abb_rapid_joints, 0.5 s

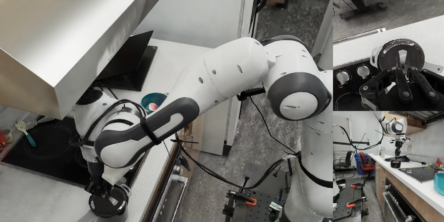R joints 10 12 4 -115 7 124 24, 556 159 294, -7 10 -99, 26 96 8, 12. Camera 195 696 1176, 24 -71 -66, -95 -31 0
MoveAbsJ [9.8,11.8,3.9,-115.0,6.9,124.2,24.3], vmax, fine, tool0;
g_MoveTo 12.4;

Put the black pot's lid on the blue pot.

MoveAbsJ [12.3,6.6,3.9,-115.9,-1.1,122.7,31.8], vmax, fine, tool0;
g_MoveTo 0.0;
